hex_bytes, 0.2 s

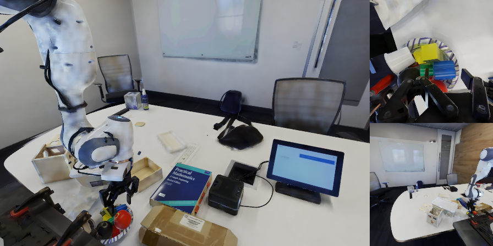R -256 580 463, -13 98 -15, 68 20 70, 63. Camera 647, -1 46 89, 100 3 0

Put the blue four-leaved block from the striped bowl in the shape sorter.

7FF7FA808800800800442
